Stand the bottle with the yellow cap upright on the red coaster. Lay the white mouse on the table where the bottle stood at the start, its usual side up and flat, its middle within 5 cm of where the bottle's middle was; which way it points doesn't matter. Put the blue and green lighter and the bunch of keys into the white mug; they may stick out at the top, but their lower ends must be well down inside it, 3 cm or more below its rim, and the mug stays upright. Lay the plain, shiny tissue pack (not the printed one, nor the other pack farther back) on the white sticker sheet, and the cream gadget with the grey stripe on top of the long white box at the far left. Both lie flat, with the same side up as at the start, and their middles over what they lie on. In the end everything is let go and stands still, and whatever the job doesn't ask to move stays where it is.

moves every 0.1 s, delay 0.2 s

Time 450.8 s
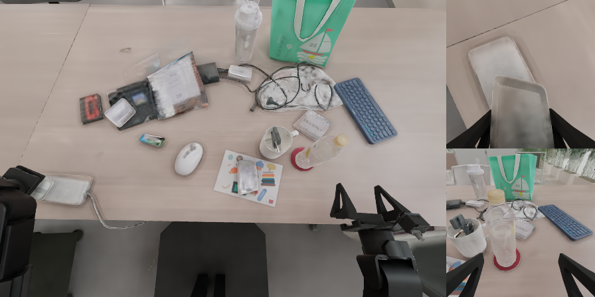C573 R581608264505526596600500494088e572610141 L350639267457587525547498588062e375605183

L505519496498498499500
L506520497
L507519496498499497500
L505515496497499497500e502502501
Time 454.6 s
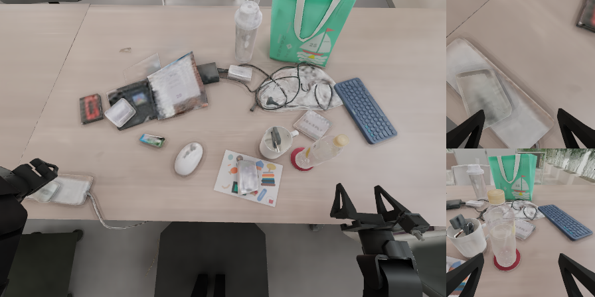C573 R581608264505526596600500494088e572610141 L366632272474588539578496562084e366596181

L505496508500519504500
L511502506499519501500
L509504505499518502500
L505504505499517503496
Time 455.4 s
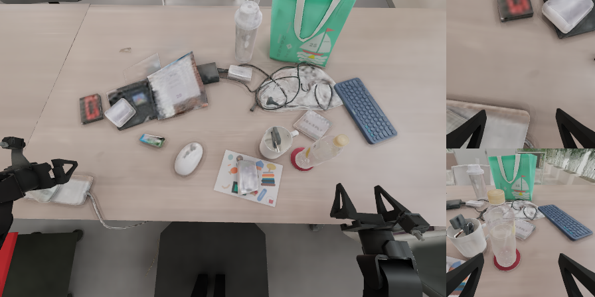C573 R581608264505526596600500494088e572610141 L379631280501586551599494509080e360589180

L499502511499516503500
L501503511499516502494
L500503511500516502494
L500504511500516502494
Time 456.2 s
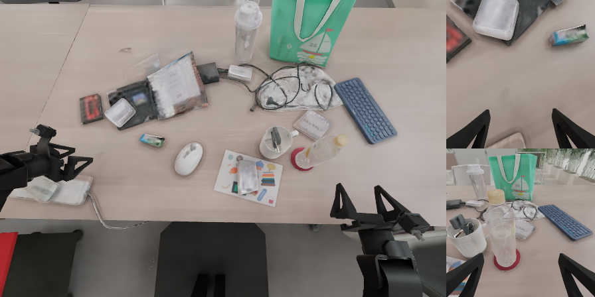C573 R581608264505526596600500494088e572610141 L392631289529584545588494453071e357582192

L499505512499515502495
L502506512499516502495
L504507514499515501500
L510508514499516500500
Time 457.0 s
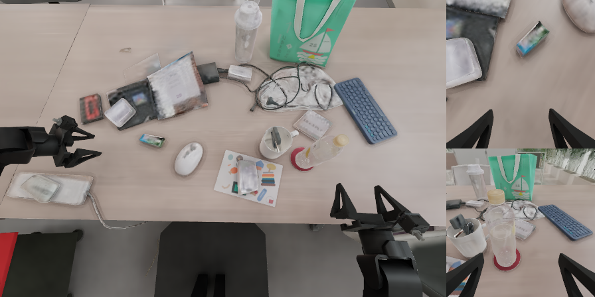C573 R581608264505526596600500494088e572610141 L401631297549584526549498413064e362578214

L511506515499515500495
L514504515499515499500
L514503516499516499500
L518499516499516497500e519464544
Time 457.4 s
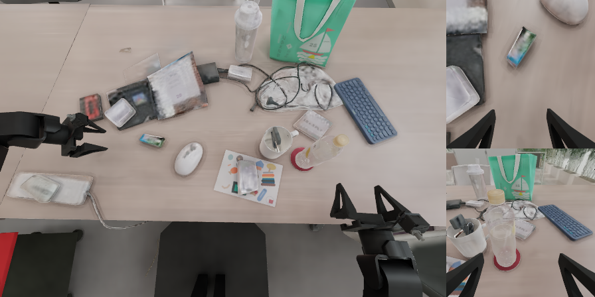C573 R581608264505526596600500494088e572610141 L406633301553584512524499403059e369575228

L518497516500517499500e521452546
L509506510500519506500
L511510508498518504500
L505510505498510504500
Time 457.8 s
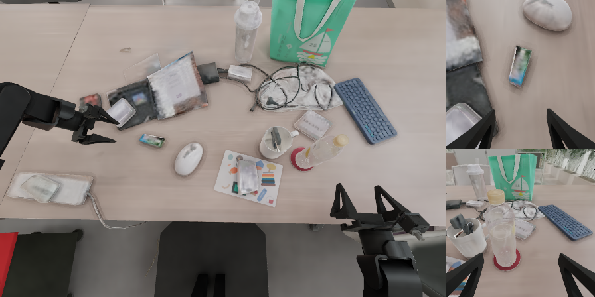C573 R581608264505526596600500494088e572610141 L415632307559581500498501400059e378563244

L501511504499503505500
L499511502500501502500
L496514500499501503500
L503513500499502501500
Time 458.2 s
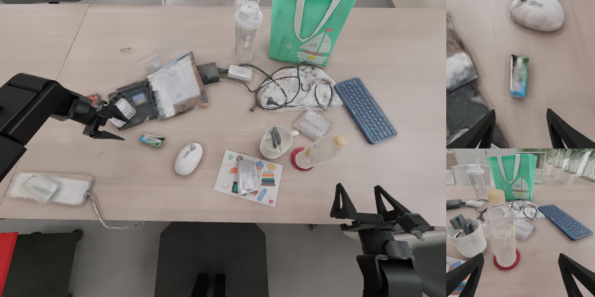C573 R581608264505526596600500494088e572610141 L420635309557582491483501401059e388557253

L503511501
L499510500499501503500
L497510500
L499510500500501502500
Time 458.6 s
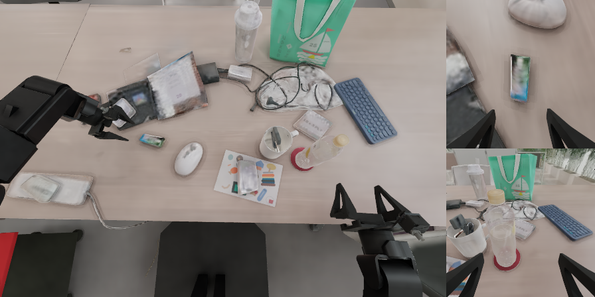C573 R581608264505526596600500494088e572610141 L422638310556582489480501402059e391558255

L500510500e511499506
L498509498e509498505
L491505499499501504500
L493498504
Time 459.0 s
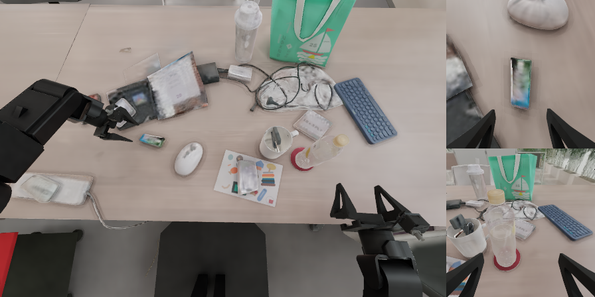C573 R581608264505526596600500494088e572610141 L424641309557581488479501402059e394558256

L494499505
L496500504
L496500503
L497499502
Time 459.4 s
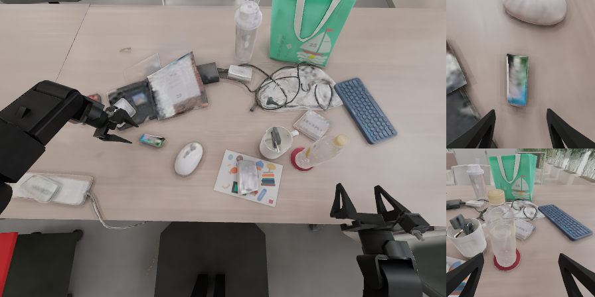C573 R581608264505526596600500494088e572610141 L423642309556582487478500402059e395558257

L497499501
L497500501
L498500500
hold
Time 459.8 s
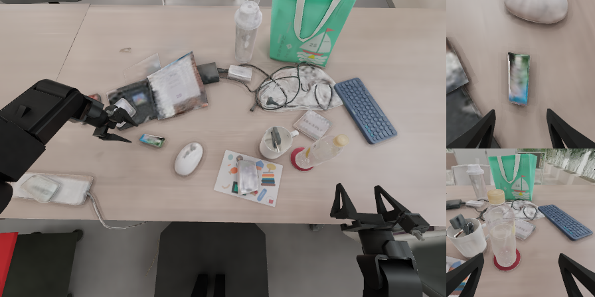C573 R581608264505526596600500494088e572610141 L422642310555582487478500402059e395558257

hold
hold
L506508501500502500500
L509514501500503500500
L511519500499503502500
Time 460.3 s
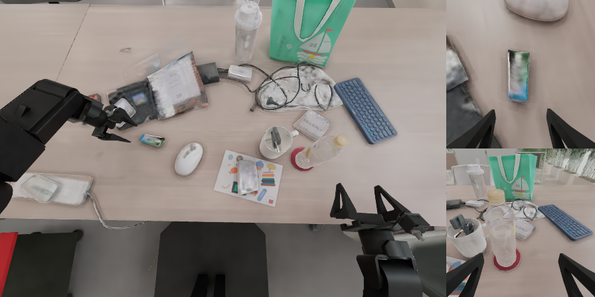C573 R581608264505526596600500494088e572610141 L422642310555583488478500403059e396558258

L508518498
L501519494
L498518492
L498517492
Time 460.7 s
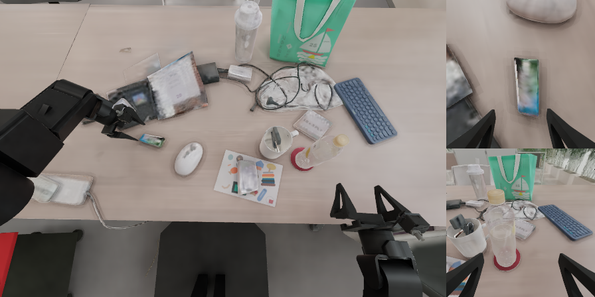C573 R581608264505526596600500494088e572610141 L427645312555583487474502403059e403559261

L502515493
L504515493
L503515493
L501514493
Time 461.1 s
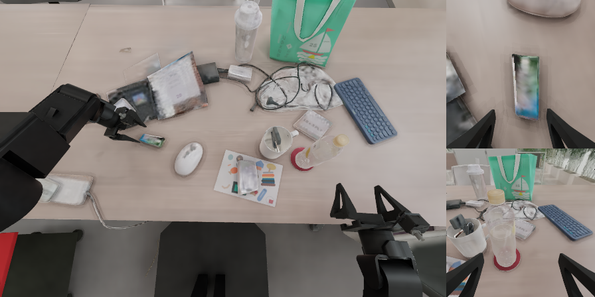C573 R581608264505526596600500494088e572610141 L427648312554583487475502403059e406561261

L499511493498500501492
L498509494499500501492
L498509494499500501485
L500507493498500500485
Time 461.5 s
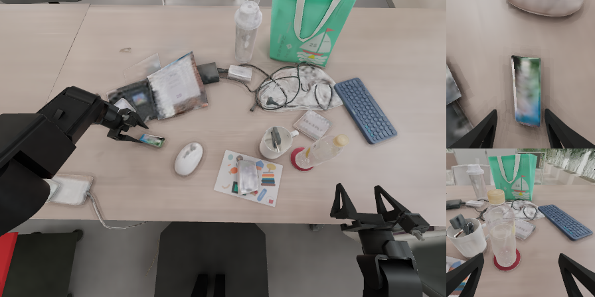C573 R581608264505526596600500494088e572610141 L428650311554583487475501403052e408562261

L500507493498500500485
L500506495499500500485
L500503498500500500485
L500502498499500500485
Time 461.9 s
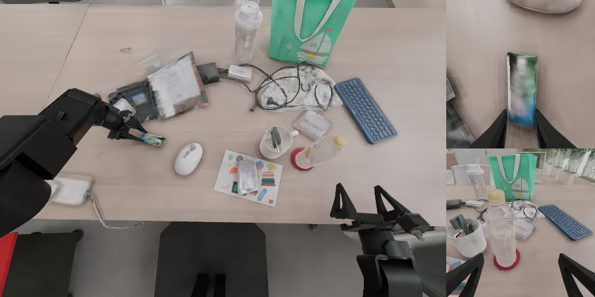C573 R581608264505526596600500494088e572610141 L428651310554583486474501403031e408563261

L498502498499500500492
L499502499500500501492
L500502499500500501492
hold
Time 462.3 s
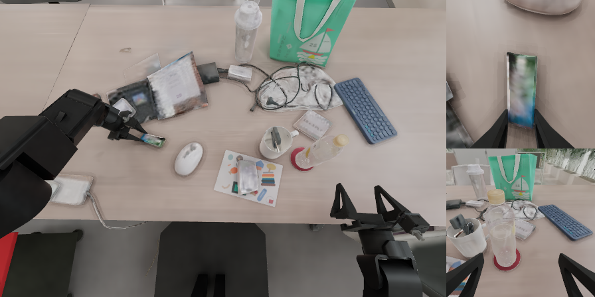C573 R581608264505526596600500494088e572610141 L428651310555583486475500403029e408563261

L499502499
L499502499
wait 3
L500502498
L500501498
L499501499
L499501499
L499502499
L500501499
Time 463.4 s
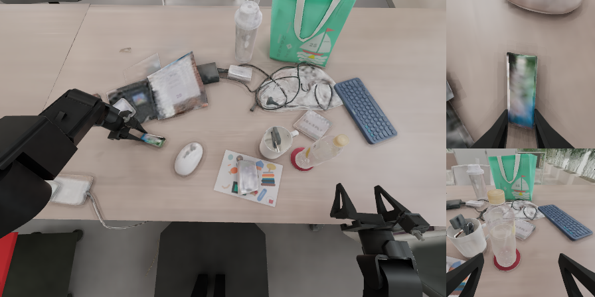C573 R581608264505526596600500494088e572610141 L428651310554583486475500403029e407563261

L500485497501502501490
L500468496502503501490
L502452490508510498490
L502441494515513499490
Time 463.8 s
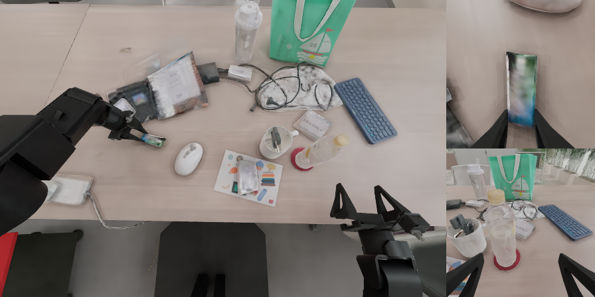C573 R581608264505526596600500494088e572610141 L428651308550585484473498404029e403562259

L520438496517516498490
L535443499517518498490
L543456501516518498490
L543463504516517498490
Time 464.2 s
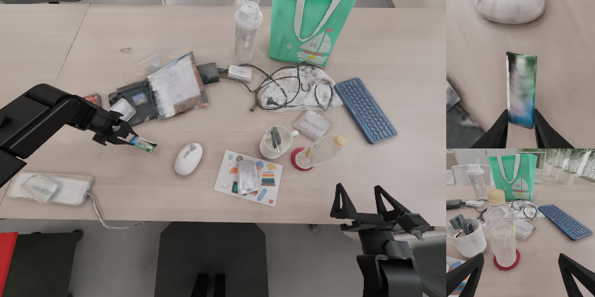C573 R581608264505526596600500494088e572610141 L427638303543590489458509410029e384557251

L527473507511510498490
L522475508511510499490
L522475510515512500490
L529473507516516499490
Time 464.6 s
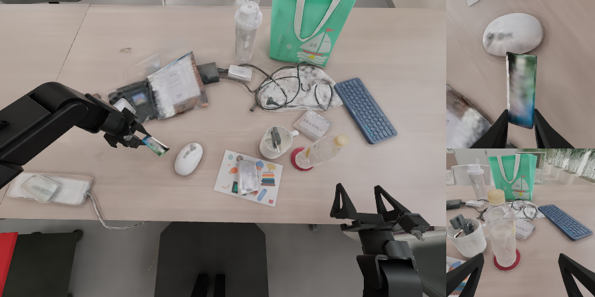C573 R581608264505526596600500494088e572610141 L440631301541591495442521421029e382556250

L527475504515517500490
L525477503515516500490
L527477503515516499490
L526477502515516499490
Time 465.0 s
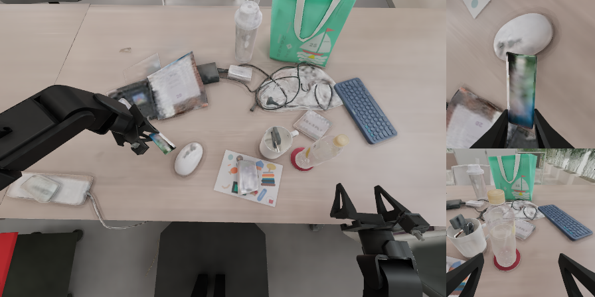C573 R581608264505526596600500494088e572610141 L448627303539592506428534439029e383554251

L525478503515516500490
L526477502514517499490
L527477502514517499490
L527478502515516499490
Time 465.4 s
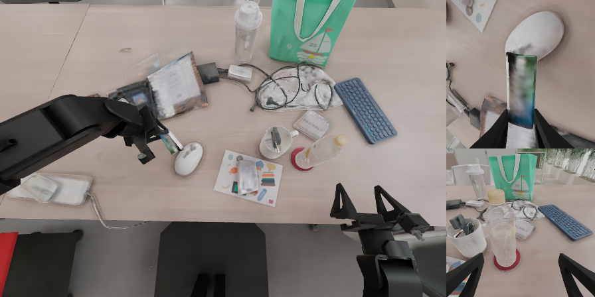C573 R581608264505526596600500494088e572610141 L456624303540590515417543463029e383553252

L527478501514517498490
L526479500514517498490
L525478502514516499490
L526478501513516499490
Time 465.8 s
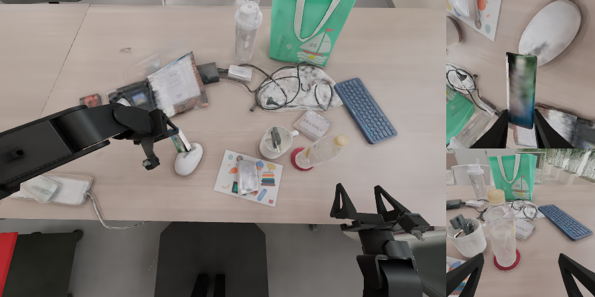C573 R581608264505526596600500494088e572610141 L464621303545586523413548491029e385551253

L527478502514517498490
L526478502514517498490
L523480501513516498490
L524479501513516498490
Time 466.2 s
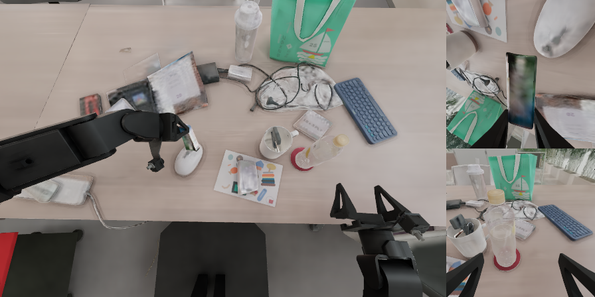C573 R581608264505526596600500494088e572610141 L473618303552581528414548519029e387550255

L524480502513516498490
L525479502513517498490
L523480504513516498490
L520480508512515498490
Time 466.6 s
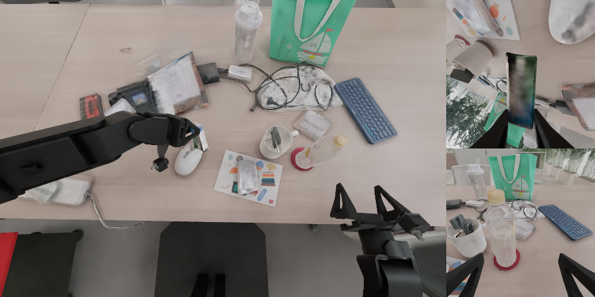C573 R581608264505526596600500494088e572610141 L482615301561574528424545547029e389549256

L518481511512514499490
L519481513513514499490
L521481511513514498490
L521481512512514498490
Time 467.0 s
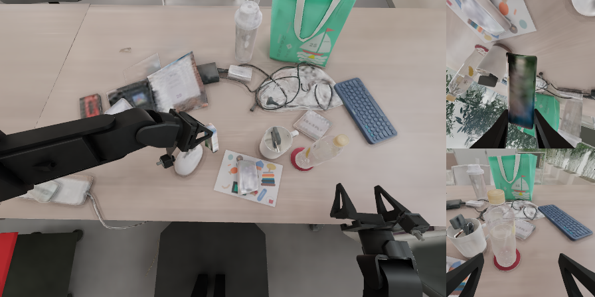C573 R581608264505526596600500494088e572610141 L491611300570568523440538570029e393548259

L521481511512515498490
L521480514513514498490
L521480514512514499490
L522480514512514499490
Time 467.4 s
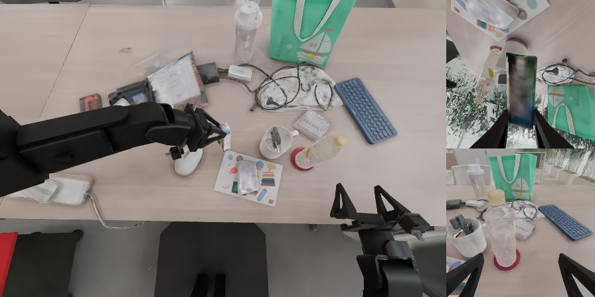C573 R581608264505526596600500494088e572610141 L501608298577562514461528588029e399547262

L523479514512514498490
L523480514512514498490
L524481515512514499490
L528490515509509500490
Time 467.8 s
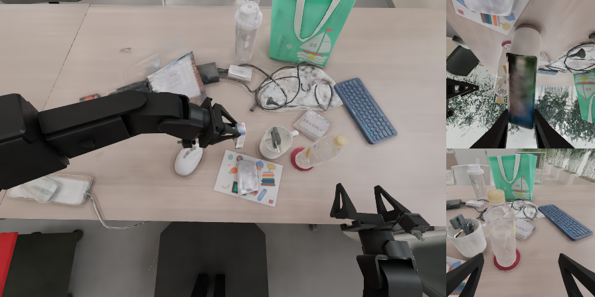C573 R581608264505526596600500494088e572610141 L511604297582557502485517597029e409546265

L532497516507505500490
L525501511505503500490
L522501511
L518501510
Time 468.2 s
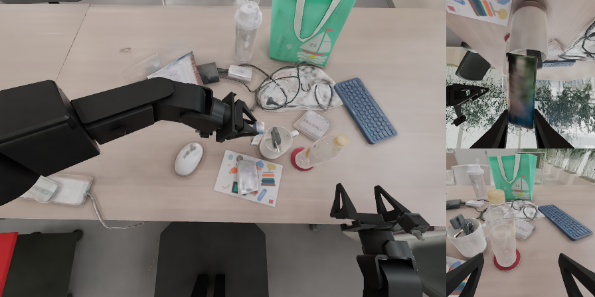C573 R581608264505526596600500494088e572610141 L523604298583555495501507600029e422545268

L518499509
L513496507
L510495507
L509495508
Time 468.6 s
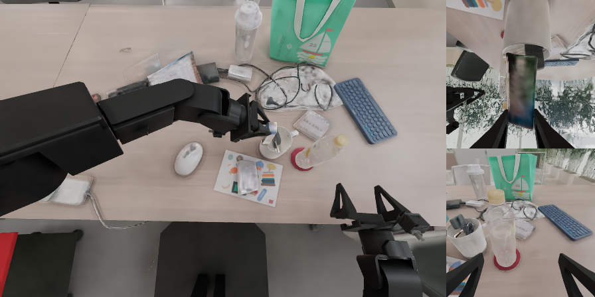C573 R581608264505526596600500494088e572610141 L530606299583555495501507600029e430547268

L510495507
L510494505
L508495506
L507494507
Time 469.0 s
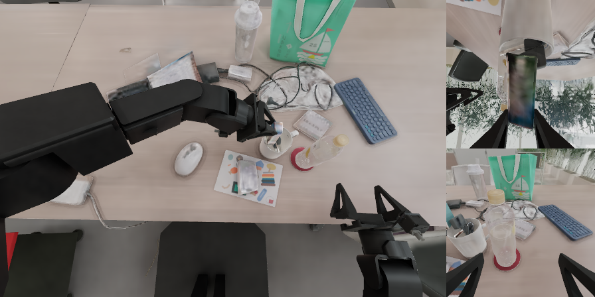C573 R581608264505526596600500494088e572610141 L534606299583556496501507600029e434547268

L508494506
L507494505
L505494505
L502494505
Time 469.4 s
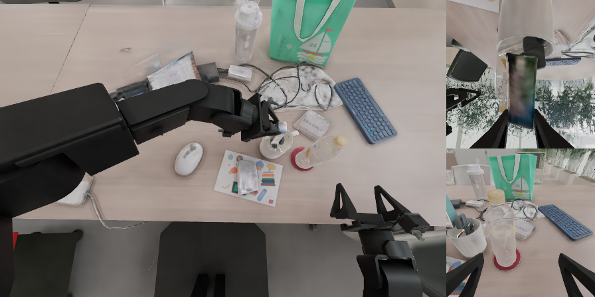C573 R581608264505526596600500494088e572610141 L536606300583556496500506600029e436547268

L501494506
L501493505
L501494505
L502493504
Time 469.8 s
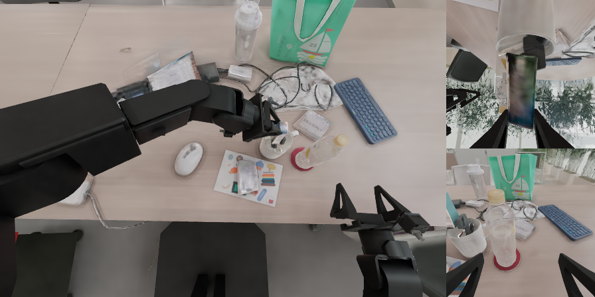C573 R581608264505526596600500494088e572610141 L537607300583556496500506600029e437548268

L502494503
L501494503
L500494503
L500495502
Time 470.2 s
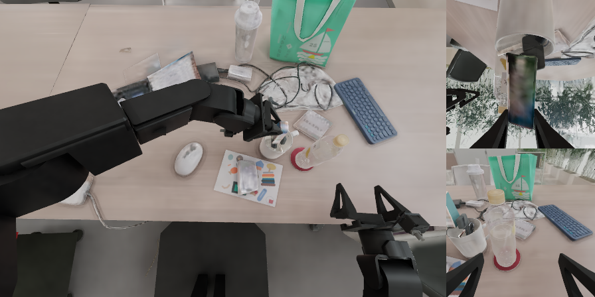C573 R581608264505526596600500494088e572610141 L537607300583556497500506600029e437547268

L500498501
hold
hold
L500509500
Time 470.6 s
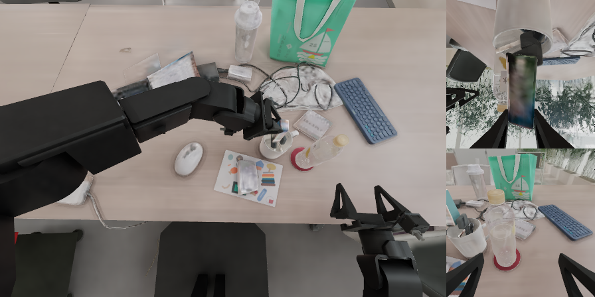C573 R581608264505526596600500494088e572610141 L537606301583556497500506600029e437547268

L499518500
L499526500
L498532497
L499533496
L499530497
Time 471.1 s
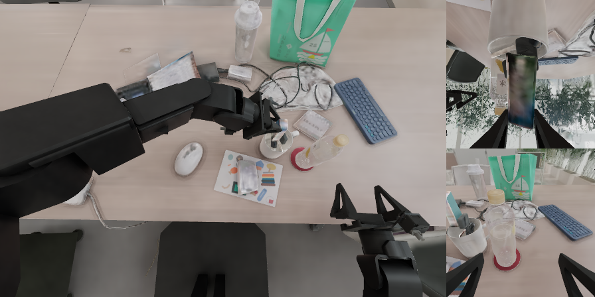C573 R581608264505526596600500494088e572610141 L537609302583555498500504600029e439548268

L499521497
L499520496
L499521496
L499523496
